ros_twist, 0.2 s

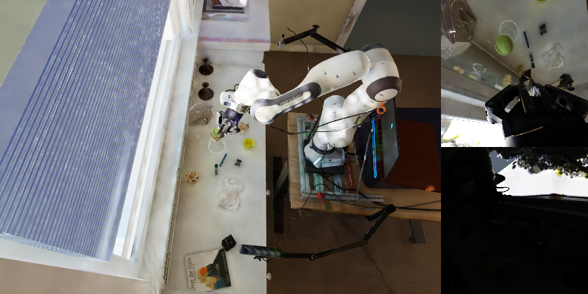R 522 82 265, 40 30 -86, -71 70 -8, 20. Camera 473 728 1394, 4 -46 -89, -100 -7 0

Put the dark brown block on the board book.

twist: {linear: {x: 0.001, y: 0.141, z: -0.019}, angular: {x: 0.00, y: 0.00, z: 0.00}}
gripper: {position: 0.000}
